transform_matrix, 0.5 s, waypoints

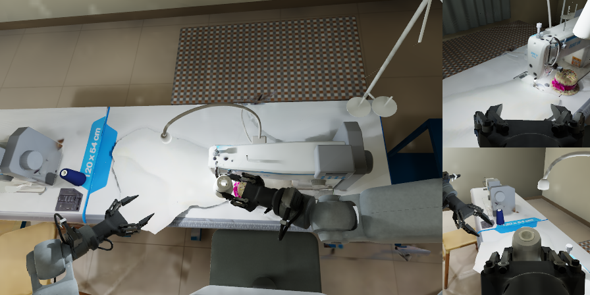R 335 114 322, 32 86 -39, 94 -34 2, 44. L 287 379 218, 62 -56 -55, -67 -74 1, 85. Camera 152 1 1074, 36 15 -92, 5 -99 -14
right matrix: 0.115 0.940 0.322 0.335 0.370 -0.341 0.864 0.114 0.922 0.020 -0.387 0.322; gripper: 0.044
left matrix: 0.416 -0.669 0.616 0.287 -0.362 -0.743 -0.563 0.379 0.834 0.011 -0.552 0.218; gripper: 0.085

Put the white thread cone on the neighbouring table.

right matrix: 0.102 0.982 0.159 0.313 0.523 -0.189 0.831 0.218 0.846 -0.001 -0.533 0.260; gripper: 0.033
left matrix: 0.230 -0.890 0.394 0.282 -0.452 -0.456 -0.767 0.293 0.862 -0.001 -0.507 0.247; gripper: 0.083
